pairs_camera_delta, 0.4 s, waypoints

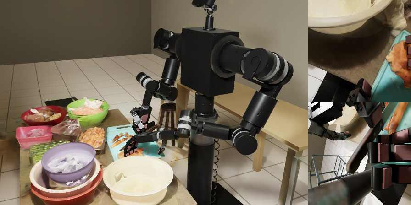R -51 201 1824, -45 79 -43, 50 62 61, 0, tips -18 94 159, -26 127 155, -16 94 83, -13 113 60. L -10 298 1689, 20 31 93, 86 -51 -2, 117, tips -35 -91 164, 58 -215 209, 53 -241 183, 46 -262 153. Base. Camera 926, 0 -94 -34

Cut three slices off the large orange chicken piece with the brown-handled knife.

R: position x=+21 y=+0 z=-9 rotation rx=+1.4 ry=+1.3 rz=-1.8 thumb thumb_x=-1 thumb_y=+0 thumb_z=+0 index index_x=+0 index_y=+0 index_z=+0 middle middle_x=+0 middle_y=+0 middle_z=+0 ring ring_x=+0 ring_y=+0 ring_z=+0 | L: position x=+0 y=+0 z=+0 rotation rx=+0.1 ry=+0.0 rz=+0.0 grip=+1 thumb thumb_x=+0 thumb_y=+0 thumb_z=+0 index index_x=+0 index_y=+0 index_z=+0 middle middle_x=+0 middle_y=+0 middle_z=+0 ring ring_x=+1 ring_y=+0 ring_z=+0 | base forward=+0 left=+0 turn_left=+0.0
